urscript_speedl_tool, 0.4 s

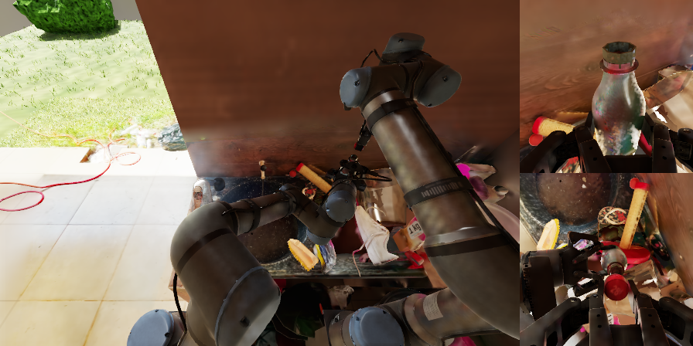R 337 481 544, 0 100 -1, 47 0 88, 30. L 334 631 542, 40 45 79, 88 3 -47, 56. Camera 911, -1 75 66, 100 1 0

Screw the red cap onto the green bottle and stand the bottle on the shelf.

speedl(in_tool([0.003, 0.005, 0.053, 0.00, 0.00, 0.00]), a=5) # right
rq_move(254) # right
speedl(in_tool([0.001, -0.001, 0.000, 0.00, 0.00, 0.00]), a=5) # left
rq_move(208) # left
